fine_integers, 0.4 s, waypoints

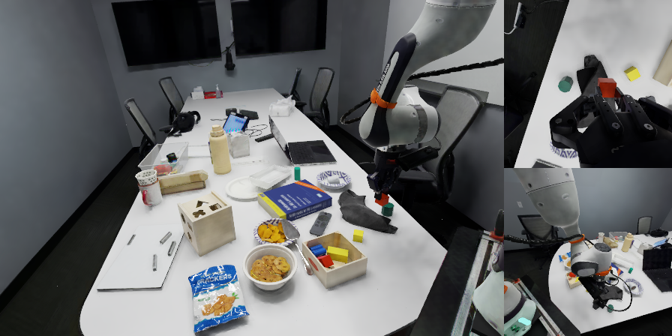R 345 -255 139, 4 -2 -100, 29 96 -1, 29. Camera 91 546 618, 66 -62 -42, -71 -70 -9
34482,-25538,13857,4566,30639,-267,2894

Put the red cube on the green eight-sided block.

35349,-33641,11884,4135,31070,73,0
